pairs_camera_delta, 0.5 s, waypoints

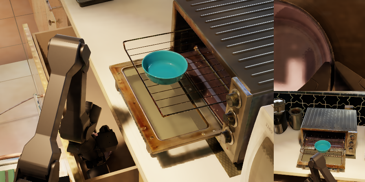R -116 212 1393, 21 46 86, 32 80 -50, 1. Camera 902, 0 -75 -67

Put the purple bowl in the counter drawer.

position x=+0 y=+2 z=+1 rotation rx=+0.2 ry=+0.0 rz=-0.1 grip=+19
